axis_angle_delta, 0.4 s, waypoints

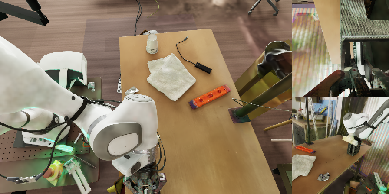R 439 -307 226, 0 -69 -72, 100 0 0, 17. Camera 448 -244 825, 2 45 -89, 100 -6 -1

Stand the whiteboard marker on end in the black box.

position: 0.6 -0.5 -0.3; rotation: 0.66 -0.74 0.06 0.5; gripper: 3.2
